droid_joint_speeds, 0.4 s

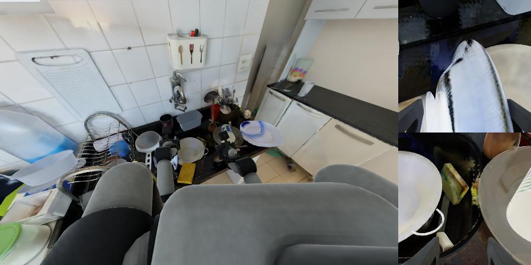R joints 34 14 -22 -140 -19 46 -11, 465 -42 77, 79 31 -53, 38 -92 4, 38. L joints 26 3 6 -136 -6 58 -7, 509 249 66, 77 8 -63, 11 -99 1, 66. Torso joints 709. Base. Camera 62 59 609, 70 2 -72, -1 -100 -4

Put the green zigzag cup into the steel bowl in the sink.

[0.17, -0.01, 0.30, -0.26, 0.12, 0.15, -0.06, 0.56, 0.00, 0.00, 0.00, 0.00, 0.00, 0.00, 0.00, 0.27, 0.000, 0.000, 0.000, 0.000]
